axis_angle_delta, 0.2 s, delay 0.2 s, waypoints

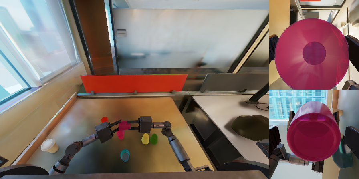R 445 34 312, 1 100 -1, 0 -1 -100, 78. L 453 108 308, 50 -86 -1, 1 -1 100, 77. Base. Camera 55 0 933, 82 -1 -58, -2 -100 0

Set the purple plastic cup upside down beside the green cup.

right position: 0.0 0.6 0.0; rotation: -0.09 0.10 0.99 0.3; gripper: 5.1
left position: 0.1 0.0 0.2; rotation: 0.59 -0.78 0.21 0.2; gripper: 6.9
base: 0.0 0.0 0.0
